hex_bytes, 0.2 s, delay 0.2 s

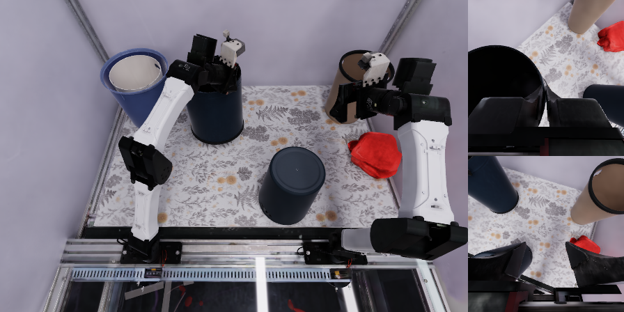R 321 534 478, -29 59 75, 94 2 34, 90. L -10 581 620, 63 56 54, 68 -5 -73, 7. Camera 858, -2 86 51, 100 2 0

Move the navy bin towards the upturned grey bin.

8008008008008008000137DC90A7687BA7C2802FFF
